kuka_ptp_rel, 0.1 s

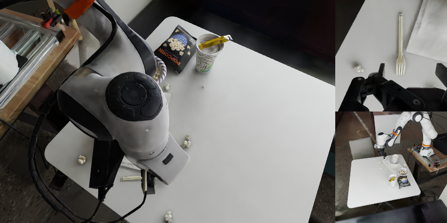R joints -6 33 -4 -109 1 142 -35, 625 -104 85, 0 -3 -100, -43 90 -3, 88. Camera 712 -207 653, -17 42 -89, 92 38 1

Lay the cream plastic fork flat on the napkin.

PTP_REL {A1 -0.10, A2 0.46, A3 0.09, A4 0.44, A5 -0.02, A6 0.03, A7 -0.20}
